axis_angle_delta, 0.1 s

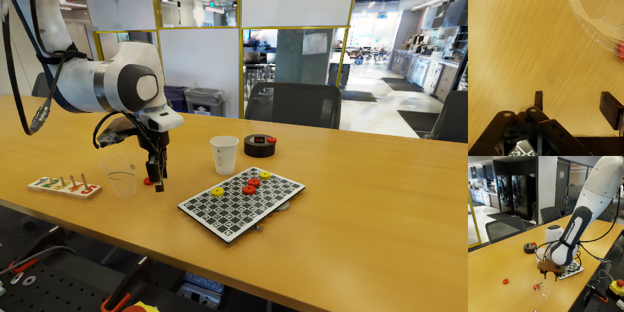R 436 31 44, 0 0 -100, 87 50 0, 60. Camera -3 -370 399, 83 35 -44, 38 -92 -1

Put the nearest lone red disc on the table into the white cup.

position: 0.0 0.0 0.0; rotation: 0.11 0.43 0.90 0.5; gripper: 6.0
